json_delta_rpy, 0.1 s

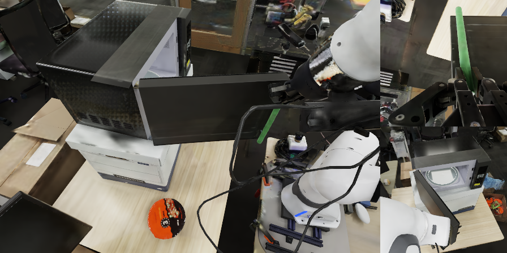R 242 -2 526, 17 -44 -88, 92 39 -1, 15. Camera 345 390 863, 19 -58 -79, -95 -32 0

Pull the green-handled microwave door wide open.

{"arm": {"position": {"x": -1.3, "y": 7.9, "z": 0.0}, "rotation": {"roll": 0.2, "pitch": 0.2, "yaw": -1.2}, "grip": 0.00}}
